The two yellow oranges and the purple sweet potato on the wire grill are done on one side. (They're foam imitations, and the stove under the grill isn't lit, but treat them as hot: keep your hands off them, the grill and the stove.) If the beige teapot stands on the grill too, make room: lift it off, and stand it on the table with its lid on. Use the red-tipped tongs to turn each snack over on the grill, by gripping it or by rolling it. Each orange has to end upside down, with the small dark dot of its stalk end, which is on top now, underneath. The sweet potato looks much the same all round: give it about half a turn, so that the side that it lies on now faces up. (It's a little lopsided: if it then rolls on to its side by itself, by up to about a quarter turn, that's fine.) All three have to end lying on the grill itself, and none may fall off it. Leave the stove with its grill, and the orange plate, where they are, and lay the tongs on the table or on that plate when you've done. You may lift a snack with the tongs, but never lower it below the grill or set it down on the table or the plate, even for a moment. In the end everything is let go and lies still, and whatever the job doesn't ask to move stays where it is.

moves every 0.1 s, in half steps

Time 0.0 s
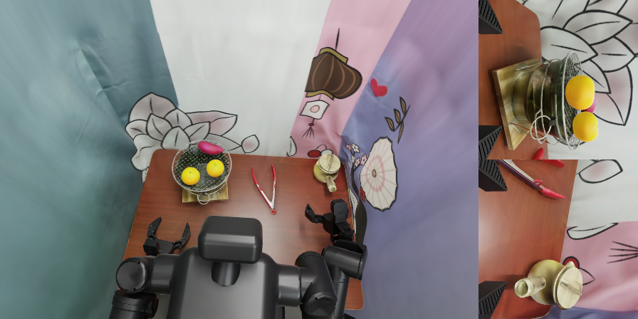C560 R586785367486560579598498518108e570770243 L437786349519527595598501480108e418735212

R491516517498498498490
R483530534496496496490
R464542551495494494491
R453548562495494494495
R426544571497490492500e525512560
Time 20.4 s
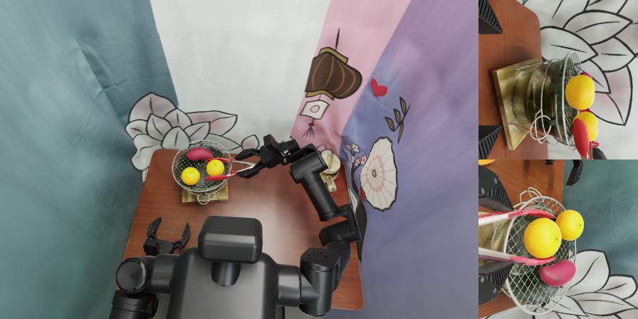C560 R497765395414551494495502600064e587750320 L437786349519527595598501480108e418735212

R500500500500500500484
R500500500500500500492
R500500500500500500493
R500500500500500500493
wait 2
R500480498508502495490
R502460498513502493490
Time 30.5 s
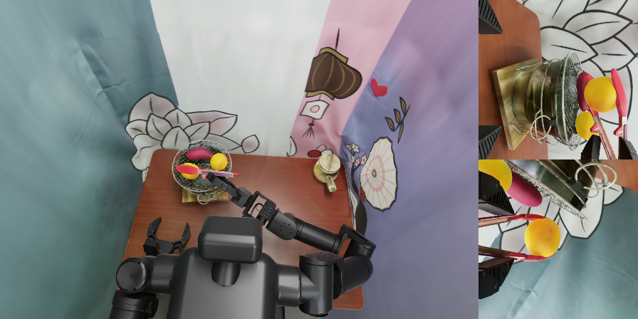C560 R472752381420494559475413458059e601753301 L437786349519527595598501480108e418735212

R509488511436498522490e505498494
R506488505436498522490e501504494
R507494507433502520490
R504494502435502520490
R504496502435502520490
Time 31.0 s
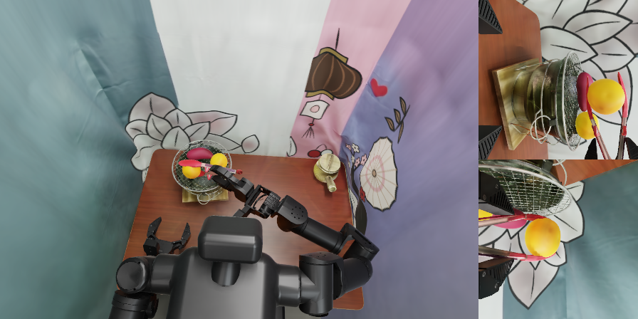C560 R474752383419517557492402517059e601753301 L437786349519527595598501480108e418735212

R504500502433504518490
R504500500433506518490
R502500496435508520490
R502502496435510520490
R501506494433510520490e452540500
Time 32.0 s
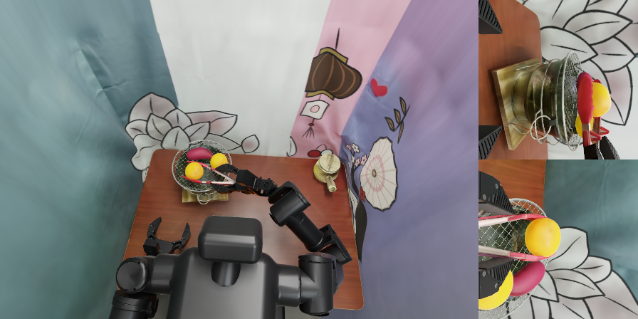C560 R475760380418545535529480594059e580767302 L437786349519527595598501480108e418735212

R497520488463516517490
R497524490469516517490
R497526488479510512490
R497528490487508507490
R500518496494504503490
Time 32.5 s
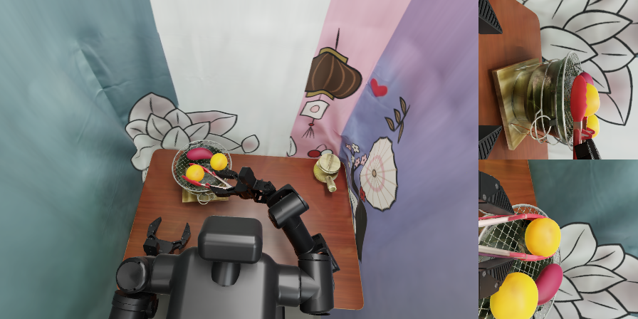C560 R475766378417544535539502592059e571772297 L437786349519527595598501480108e418735212

R498508496
hold
hold
R500500498500500502514
R500500498500500502508
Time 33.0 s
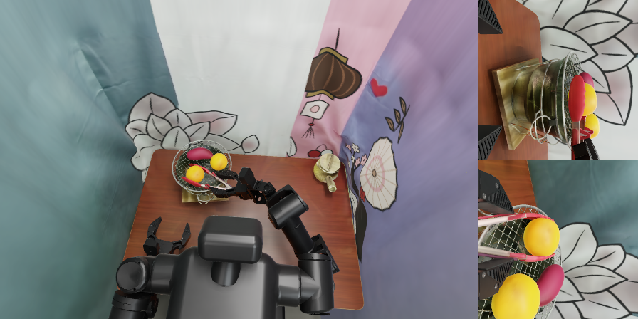C560 R475767378417543535539502592064e571773296 L437786349519527595598501480108e418735212

R500502500498500500506
hold
hold
hold
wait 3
R514482495
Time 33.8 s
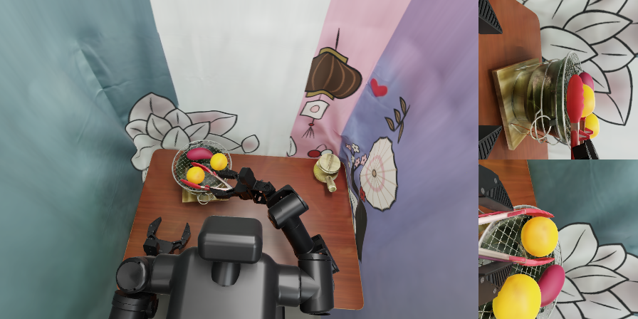C560 R475767378417544534539503592068e571773296 L437786349519527595598501480108e418735212

R525464490
R543442486
R557438481504500502500
R588468476507494507500
R612504470509490511500e597488389
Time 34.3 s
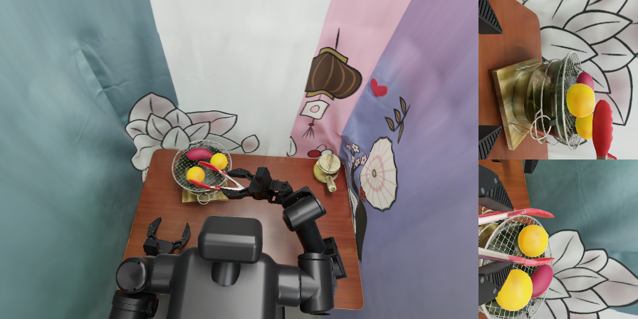C560 R488755372413538531534501594068e578771291 L437786349519527595598501480108e418735212

R628552471505494512500
R626572467503496512500
R617594464499502508500
R609600462499508506500
R595608460498514502500
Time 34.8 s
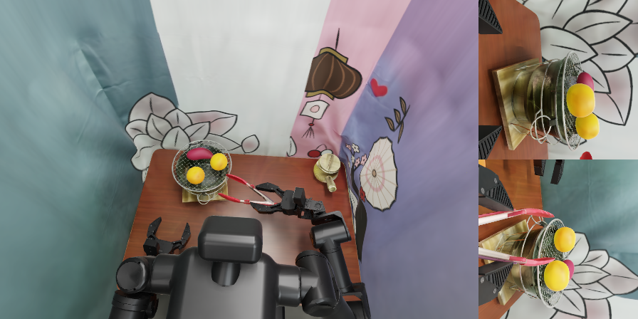C560 R516771364410528532533498594068e589766258 L437786349519527595598501480108e418735212

R587614458498518500500
R565620460496522496500
R549624466493526493500
R524612474493522493500
R506604481491518493500
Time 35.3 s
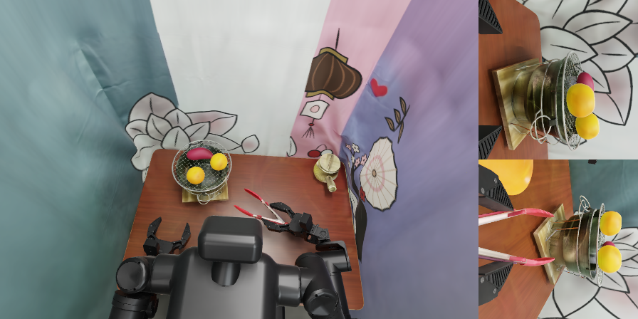C560 R530799358419534548551497586068e581764239 L437786349519527595598501480108e418735212

R491584491494514495500
R486572495496510496500
R484554499
R484542503
R490520505e511502511
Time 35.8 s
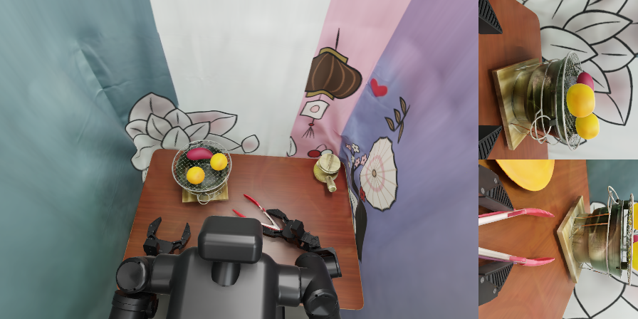C560 R527813358423537552556498583068e576765238 L437786349519527595598501480108e418735212

R496506502e514498505
hold
hold
hold
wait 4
R498502498500500500532
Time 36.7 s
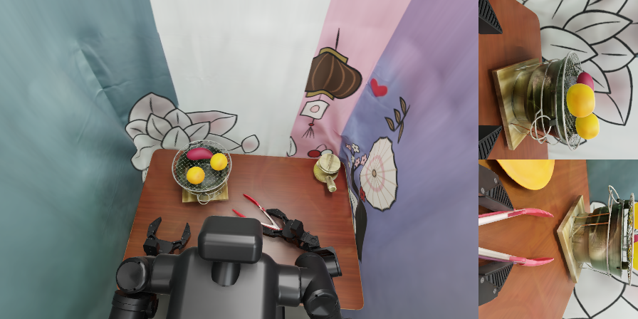C560 R527813358423537552556498583071e578765239 L437786349519527595598501480108e418735212

R498502498500500500532
R500500500500500500525
R502500500500500500510
hold
hold
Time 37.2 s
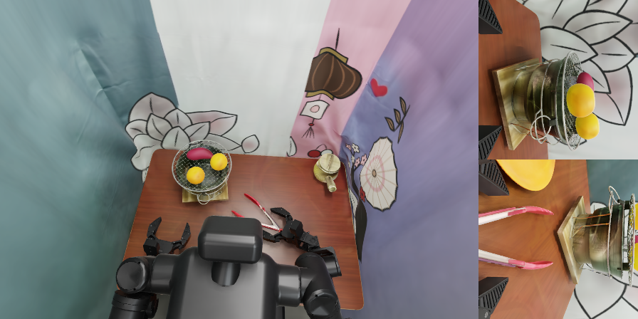C560 R527814358423537552555498583100e578765239 L437786349519527595598501480108e418735212

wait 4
R502480500
R504460498
R511438491
R521430484
R528434479
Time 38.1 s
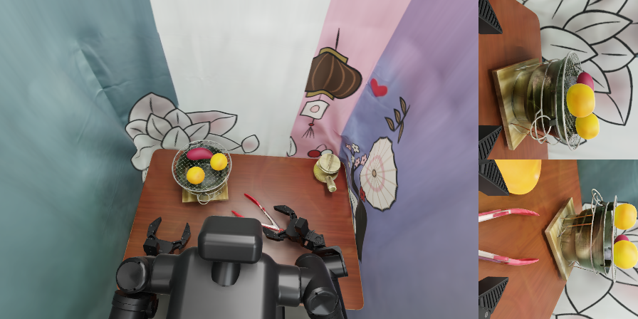C560 R529803356423536552556499583100e580762235 L437786349519527595598501480108e418735212

R532440477
R532454477
R532462479
R519480486
R506494495
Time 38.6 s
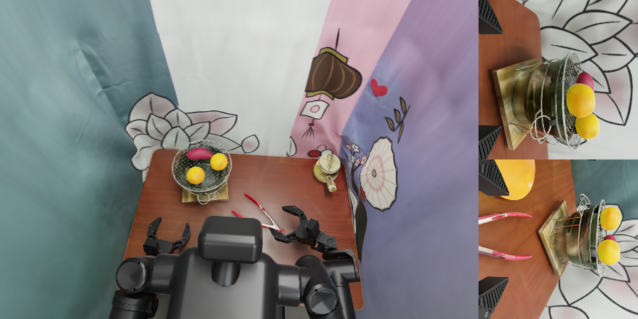C560 R536792352423537552556498583100e583756230 L437786349519527595598501480108e418735212

hold
hold
hold
hold
hold
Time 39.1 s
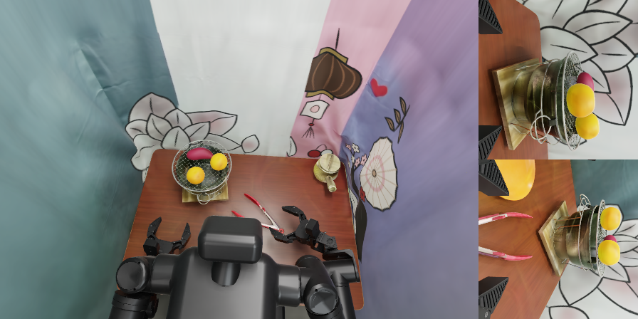C560 R536792351423537552556498583100e583756230 L437786349519527595598501480108e418735212

hold
hold
hold
hold
hold
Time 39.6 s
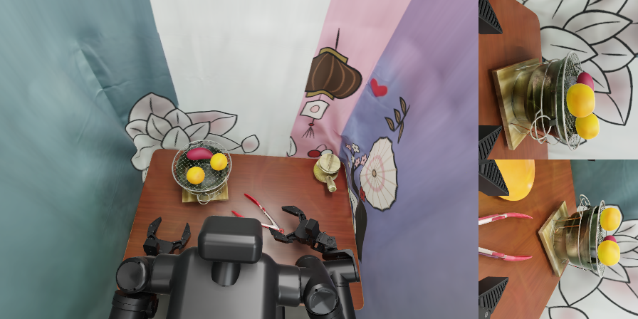C560 R536792351423537552555498583100e583756230 L437786349519527595598501480108e418735212

hold
hold
hold
hold
hold
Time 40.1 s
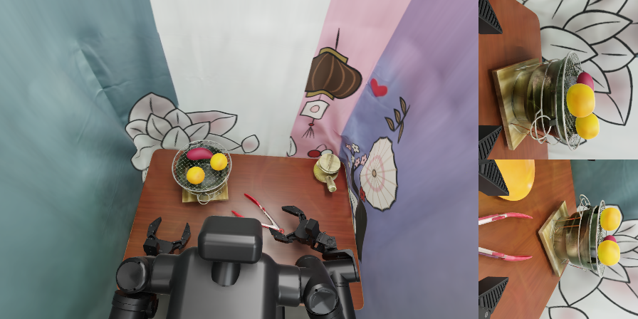C560 R536792351423537552556498583100e583756230 L437786349519527595598501480108e418735212

done
